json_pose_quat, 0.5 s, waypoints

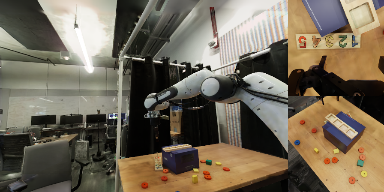R 703 78 183, -2 -7 -100, -87 50 -2, 83. Camera -67 520 395, 90 -41 14, -41 -91 -4
{"arm": {"position": [0.703, 0.078, 0.183], "rotation": [0.028, 0.499, -0.866, 0.025], "gripper": 0.083}}

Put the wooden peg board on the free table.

{"arm": {"position": [0.712, 0.082, 0.186], "rotation": [0.029, 0.509, -0.860, 0.017]}}
